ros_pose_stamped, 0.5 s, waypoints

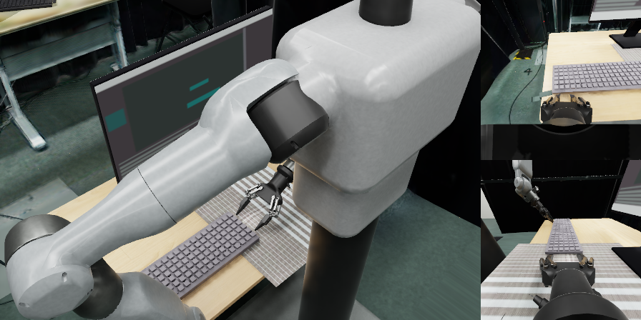R 308 -22 15, 0 88 -47, 100 0 0, 81. L 227 367 12, 62 -4 -78, -7 -100 0, 31. Camera -330 579 1044, 55 -50 -67, -68 -74 -1
right_pose: {position: {x: 0.3084, y: -0.0224, z: 0.0147}, orientation: {x: -0.608, y: -0.604, z: -0.363, w: 0.364}}
right_gripper: {position: 0.0805}
left_pose: {position: {x: 0.2272, y: 0.3671, z: 0.0120}, orientation: {x: 0.943, y: -0.031, z: 0.332, w: 0.011}}
left_gripper: {position: 0.0311}

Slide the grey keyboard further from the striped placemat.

right_pose: {position: {x: 0.3084, y: -0.0224, z: 0.0147}, orientation: {x: -0.608, y: -0.605, z: -0.363, w: 0.364}}
left_pose: {position: {x: 0.2599, y: 0.3666, z: 0.0155}, orientation: {x: 0.940, y: -0.031, z: 0.340, w: 0.013}}
left_gripper: {position: 0.0301}
